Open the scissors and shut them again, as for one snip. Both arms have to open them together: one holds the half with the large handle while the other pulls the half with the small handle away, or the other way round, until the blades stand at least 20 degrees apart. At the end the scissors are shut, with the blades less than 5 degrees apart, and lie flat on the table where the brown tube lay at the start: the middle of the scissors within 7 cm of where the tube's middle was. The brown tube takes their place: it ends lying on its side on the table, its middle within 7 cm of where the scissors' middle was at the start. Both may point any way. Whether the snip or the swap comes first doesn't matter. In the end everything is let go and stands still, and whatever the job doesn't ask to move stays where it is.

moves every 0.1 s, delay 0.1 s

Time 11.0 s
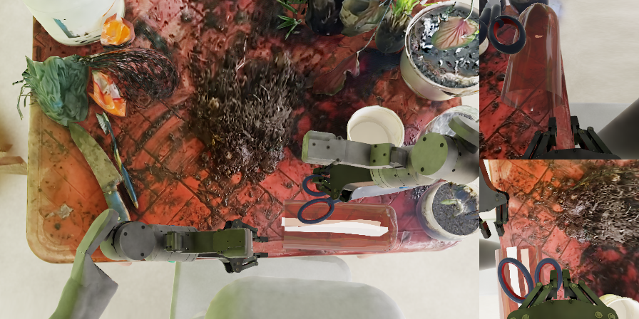C579 R534747290444583507512500599007e632681238 L513768264583556499499499400019e414715199

R505502499 L503499500
hold
hold
L508501500500502500508
L515502501500504500508
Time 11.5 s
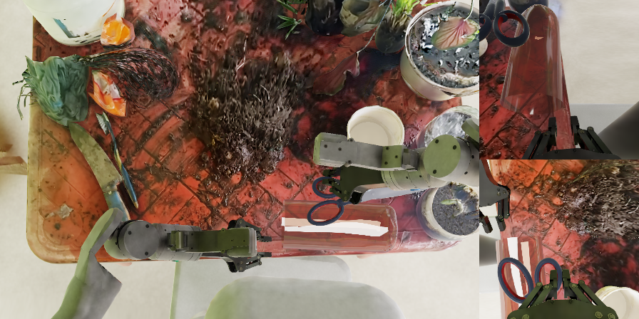C579 R535748290445583507513500599007e633680236 L514769264583556498498499400022e415717200

L522502501500503500505
L526503501
L521501499
L514500499
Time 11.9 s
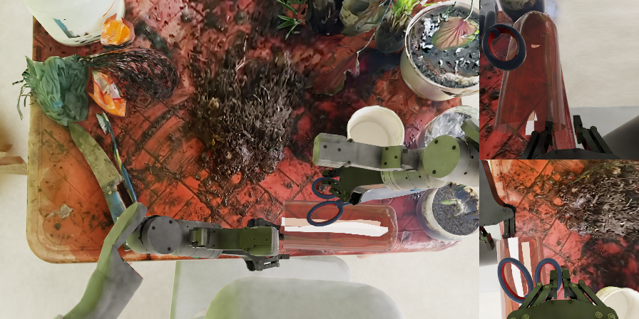C579 R535748290445583507513500599007e633680236 L523770264583556496495499400027e419721204

L507501500
L502500500
L500501501
hold
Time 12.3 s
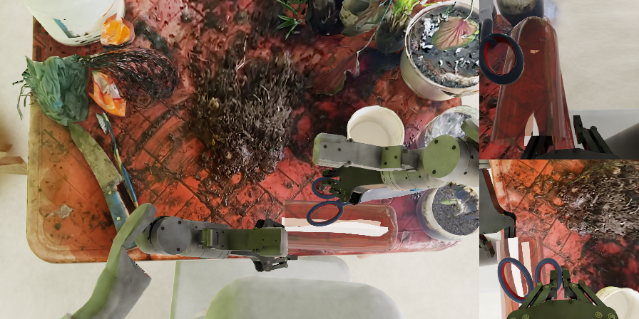C579 R535748290445583507513500599007e633680236 L525770264583556496495499400027e421722204

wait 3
L500500500500500500473
L500500500500500500473
L500500500500500500485
L500500500500500500495
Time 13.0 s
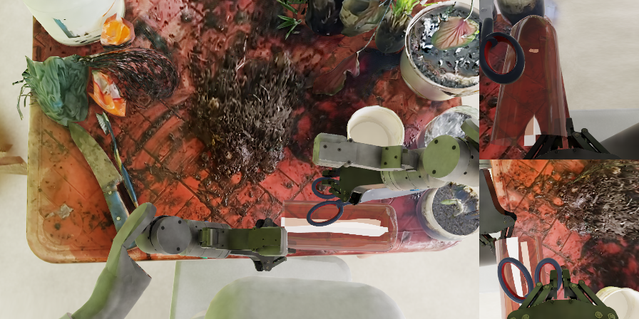C579 R535748290445583507513500599007e633680236 L525770264583556496495499400005e421722204

L500500500500500500495
L500500500500500500495
L499496500
L499492500
L498491500
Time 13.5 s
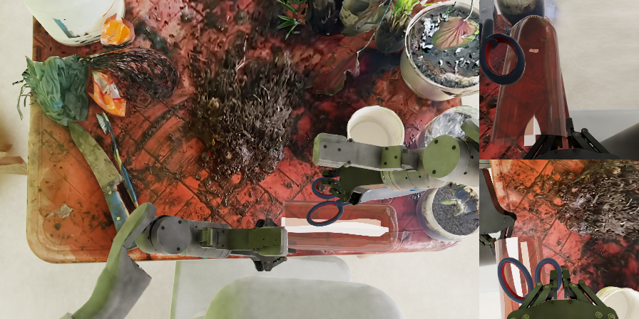C579 R535748290445583507513500599007e633680236 L525768264583556496495499400005e420722204

L497493500
L497497500
L498499500
hold
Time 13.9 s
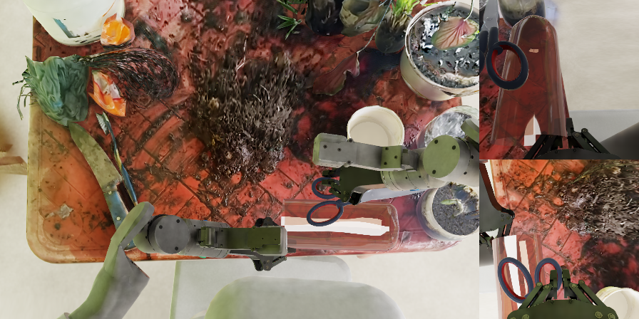C579 R535748290445583507513500599007e633680236 L524767264583556496495499400005e418720204

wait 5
L484500501
L469500502500498500495
L452502505501497501495
L443501505501497501495
R500502500 L438503506500496501495
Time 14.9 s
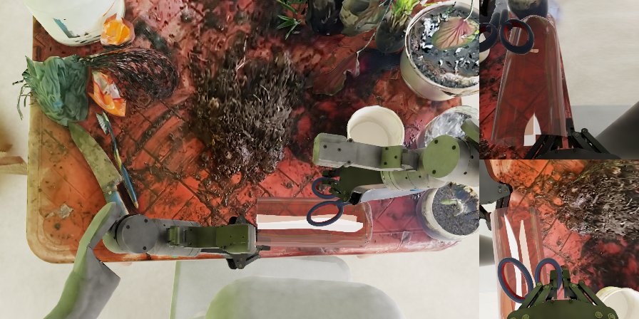C579 R535748290445583507513500599007e633680236 L507766266583555498498500400005e411713200

R499504500 L437504505500496501495
R495515500 L437505505500496502495e474467493
R491525500 L439504505499496502495e475467497
R491537497 L457509503
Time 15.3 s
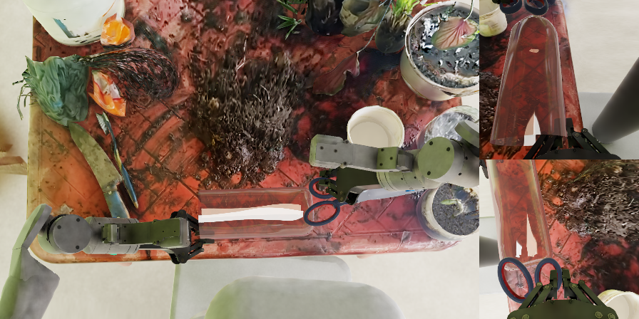C579 R533753290445583508513499599007e631683237 L483766269583555502503500400006e402702197

R494544498 L476512501
R497546497 L490509500
R499545498 L494506501e493493505
R500532498 L497504500e492492506
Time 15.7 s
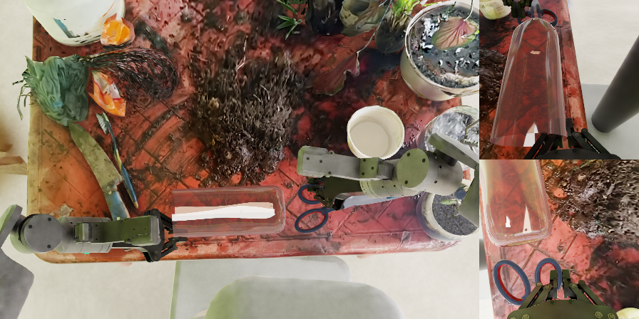C579 R531771290445583507512499599007e628689239 L477769270583556503504500400005e399699197

R501520499 L498503499
R500509501 L499503498
R500505500 L499503498
L499503498
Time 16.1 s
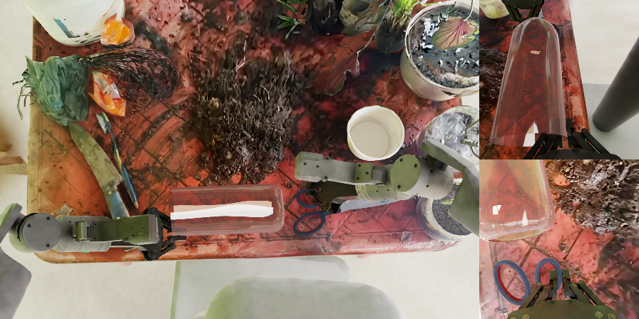C579 R531776290445583507513500599007e626692239 L476769270583556503504500400005e398697199

L499502498
L499502498
L499502499
hold
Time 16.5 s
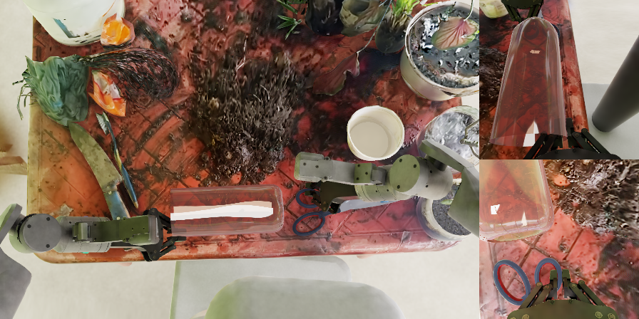C579 R531777290445583507513500599007e626692239 L476769270583556503504499400005e398697199

hold
hold
hold
R500500500500501500514 L500500500500500500523
R501500500500501500514 L500500500500500500523
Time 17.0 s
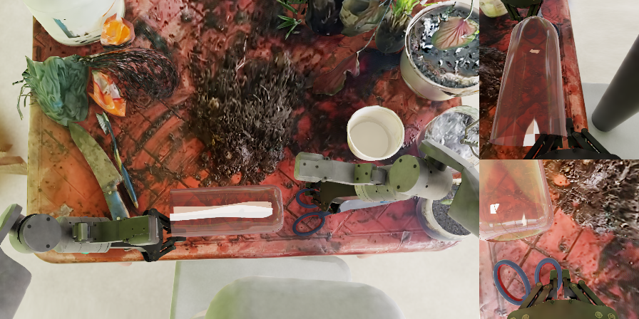C579 R531777290445583507513500599008e626692239 L476770270582557503504499400010e398697199

R501500500500500500511 L502498501501500499517
L502498501
L501498501
hold
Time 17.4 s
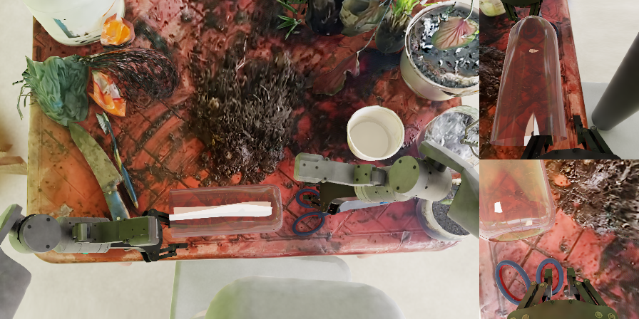C579 R531777290445583507513500599019e626692239 L476770270583556503504500400027e398697199

hold
R500494501 L494498500
R500489501 L486497500
R501477501 L474493498
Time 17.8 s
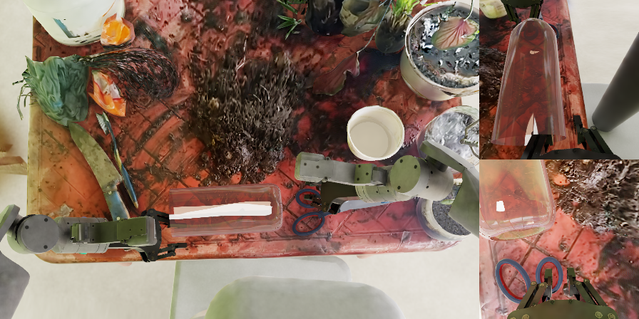C579 R531775290445583507513500599019e627690238 L474769270583555503504500400027e397695198

R502468501 L466489498
R505462503 L470480498e485469499
R508460503 L477471499e486466498
R507469503 L486476497
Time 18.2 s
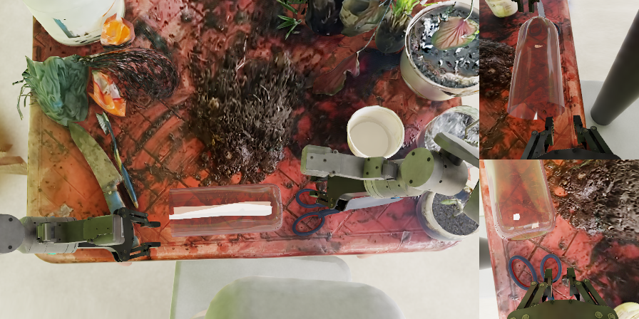C579 R534761290445583507513501599019e630686237 L463760270583555504504500400027e393687197

R504478502 L491484498
R502490500 L496492499e496489500
R500496501 L498497500e496491503
hold
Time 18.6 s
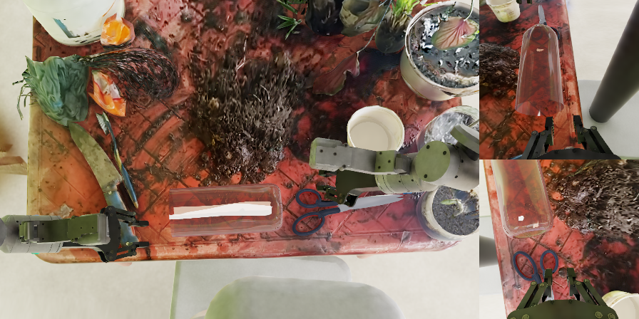C579 R535756290445583508513500599019e632683236 L461756269583556503504500400027e392682196

hold
hold
hold
hold
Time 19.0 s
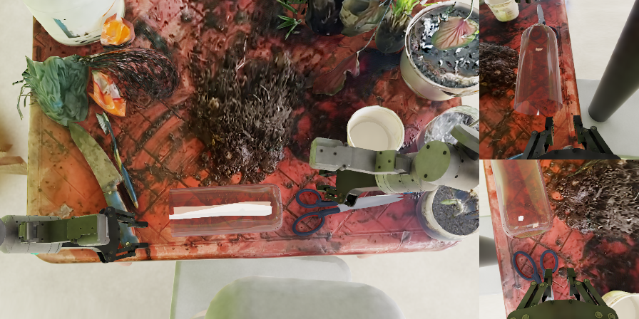C579 R535756290445583508513500599019e632683236 L461756269583556503504500400027e391681196

hold
hold
hold
hold
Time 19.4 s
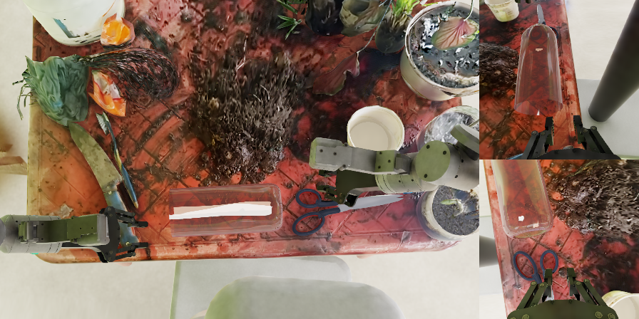C579 R535755290445583508513500599019e632683236 L460756269583556503504500400027e391681196

hold
hold
hold
hold
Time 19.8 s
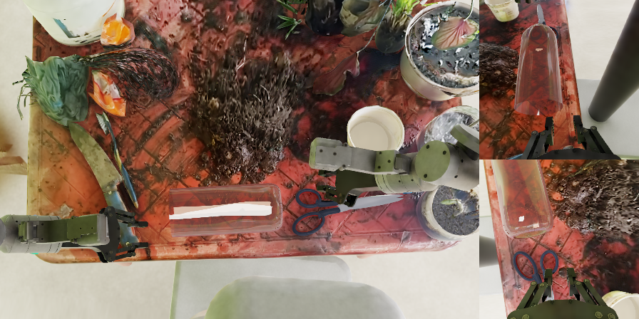C579 R535755290445583508513500599020e632683236 L461756269583556503504500400027e391681196

done
